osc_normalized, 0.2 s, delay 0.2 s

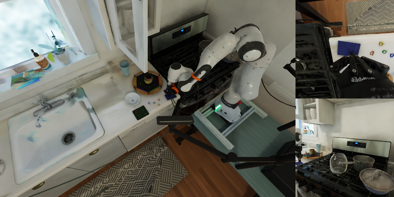R 337 -339 32, 0 0 -100, 100 -7 0, 1. Camera 867 132 1056, -28 -44 -85, -84 54 0

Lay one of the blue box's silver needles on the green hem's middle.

[0.124, -0.211, -0.002, 0.009, 0.001, 0.035, 1.00]
